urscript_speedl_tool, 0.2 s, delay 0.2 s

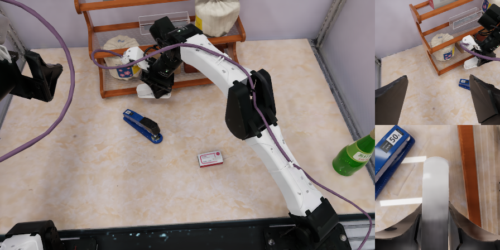R -101 671 581, -59 81 3, 2 -2 100, 29. L -297 377 405, 25 9 97, 96 14 -26, 89. Camera 745, 0 83 56, 100 0 0

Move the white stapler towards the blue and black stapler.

speedl(in_tool([-0.006, 0.008, 0.009, -0.01, 0.04, -0.02]), a=5) # right
rq_move(255) # right
speedl(in_tool([0.000, 0.000, 0.000, 0.00, 0.00, 0.00]), a=5) # left
rq_move(2) # left
